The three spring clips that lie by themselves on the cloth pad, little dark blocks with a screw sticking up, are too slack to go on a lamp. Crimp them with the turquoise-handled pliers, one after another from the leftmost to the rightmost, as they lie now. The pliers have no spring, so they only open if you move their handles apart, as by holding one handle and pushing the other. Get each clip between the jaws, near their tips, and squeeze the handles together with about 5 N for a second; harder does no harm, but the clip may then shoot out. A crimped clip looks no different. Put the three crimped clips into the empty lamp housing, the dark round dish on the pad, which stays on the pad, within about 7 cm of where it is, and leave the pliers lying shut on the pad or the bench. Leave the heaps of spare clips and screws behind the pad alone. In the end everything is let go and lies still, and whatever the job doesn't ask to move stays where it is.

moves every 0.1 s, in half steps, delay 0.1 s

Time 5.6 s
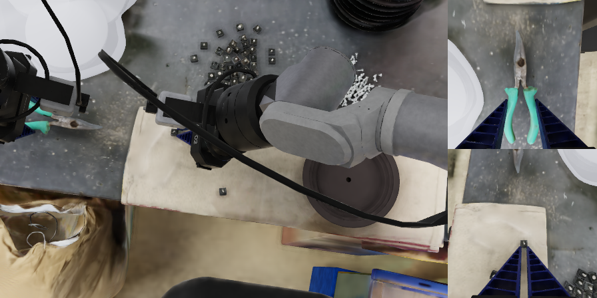C578 R496716301442582506510500600010e582620267 L443711305520598496484499401043e398613258

Re506510500
R501488498
R504474499
R525476502502498499491 L528500497502498499490
R545486498502494499491 L551500491
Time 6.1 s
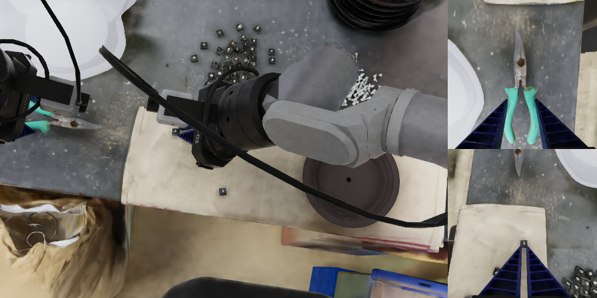C578 R497713300442582505510500600010e585620266 L444711305520598496485500401043e398614259

R578498496500492500491 L591498484500496500490
R596500495500490500491 L616498484500494500490
R603502498498492501491 L627498479499496498490
R598502497498492501491 L627498479500494500490
R577502500 L620498483500494500490
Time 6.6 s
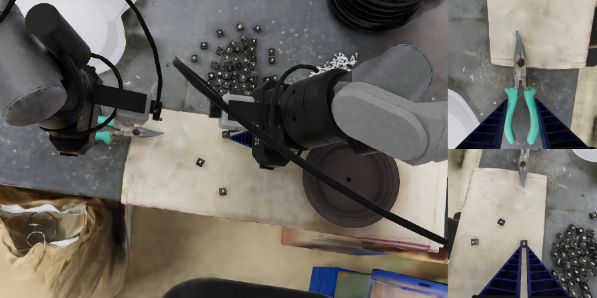C578 R518712299442581500500500600010e599622258 L470711300520598497492499400043e410612269

R554502502499498498491 L611498483502496499490
R527500501 L576504490
R511502503 L550510495500500500490
L522522498
L510530497
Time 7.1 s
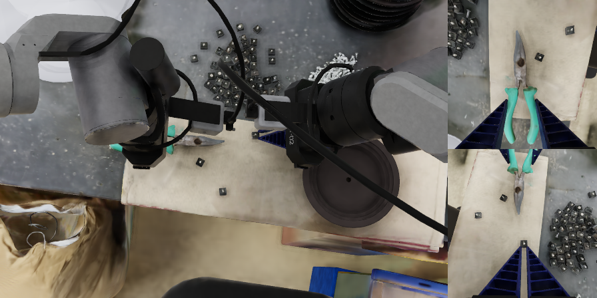C578 R527712299442581499498500600010e604624254 L490712297520598498495499400043e426610278

L499520498
L499508498e492512502
L502502501499500498526e492510500
L502500499499500498526
L502500499499500498518
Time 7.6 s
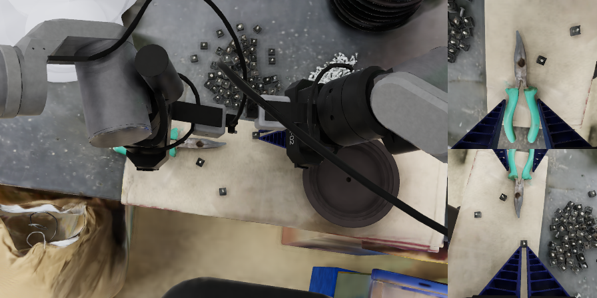C578 R528712299442582499498500600010e604624254 L490716297520598498495499400058e427613279

hold
hold
hold
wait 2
L500488500
L500476500
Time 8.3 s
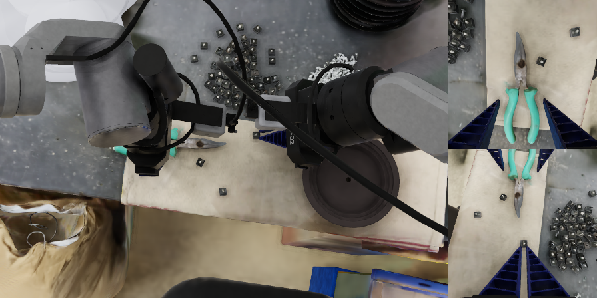C578 R528712299442582499498500600010e604624254 L491716297521598498495499400067e426613279

L500470500
L500470500
L494482500501500487460
L486494502502498475460
L471504499498498461460
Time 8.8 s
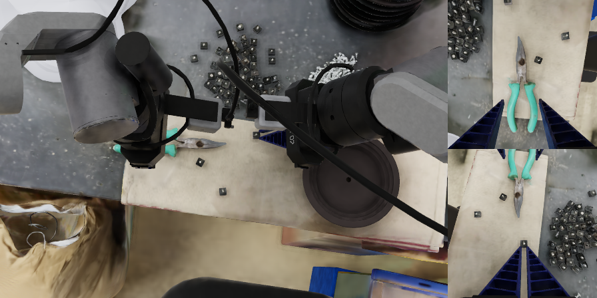C578 R528712299442582499498500600010e604624254 L490709298527596499495500400045e420612275

L466502497497498451472
L468504498497494459484
L477502498497496472500
L491512498498498486500
L497526503
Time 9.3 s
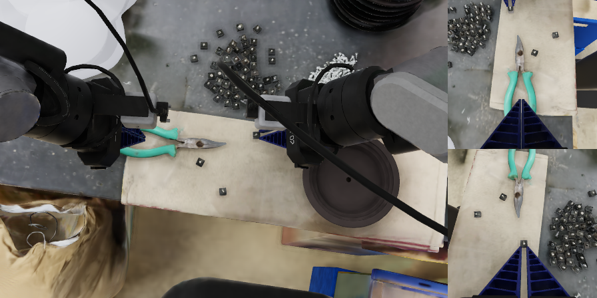C578 R528712299442582499498500600010e604624254 L483710297557582498496500400003e400619264

L501530498
L498532499
L498520501
L498506501
L501500502500500500540
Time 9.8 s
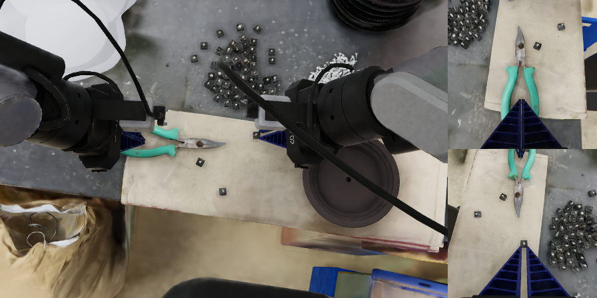C578 R528712299442582499498500600010e604624254 L483716297557582498497500400003e400622265

L501500502500500500540
L500500500500500500540
L500500500500500500522e493512498
L500502500500500500510e493512498
hold
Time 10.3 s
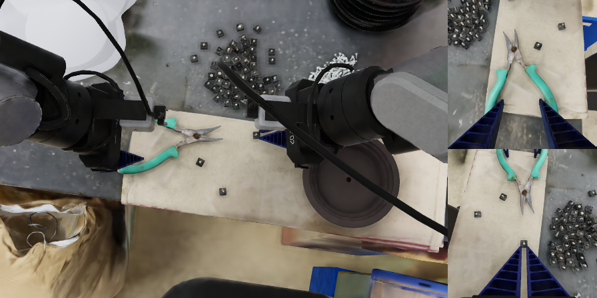C578 R528712299442582499498500600010e604624254 L483716297557582498497500400055e399623265

hold
hold
hold
hold
hold
